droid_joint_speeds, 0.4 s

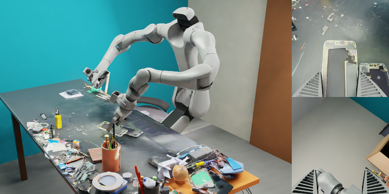R joints -27 -75 -79 -99 113 -1 63, 342 -74 323, 29 92 27, 68 0 -73, 90. L joints 14 54 71 -117 -63 57 -12, 327 6 69, 16 -52 -84, -91 -41 8, 70. Base. Camera 1068 1442 830, -52 -78 -34, -83 55 0

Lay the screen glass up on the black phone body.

[0.00, 0.00, 0.00, 0.00, 0.00, 0.00, 0.00, 0.25, 0.20, 0.49, -0.16, 0.08, -0.13, -0.75, -0.58, 0.47, 0.000, 0.000, 0.000]
